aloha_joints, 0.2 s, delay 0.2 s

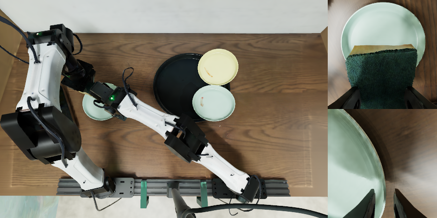R joints 57 152 138 -58 2 88, 314 237 30, 18 22 -96, -48 -83 -28, 19. L joints 12 113 103 -81 1 -55, 367 328 168, 0 -1 -100, 92 -39 0, 42. Camera 63 36 787, 32 0 -95, 1 -100 0
[0.210, 1.972, 1.801, -1.406, 0.018, -0.954, 0.45, 1.003, 2.661, 2.406, -1.014, 0.033, 1.537, 0.21]

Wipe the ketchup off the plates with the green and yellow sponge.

[0.210, 1.972, 1.801, -1.406, 0.018, -0.954, 0.34, 0.973, 2.476, 2.307, -1.083, 0.034, 1.512, 0.22]
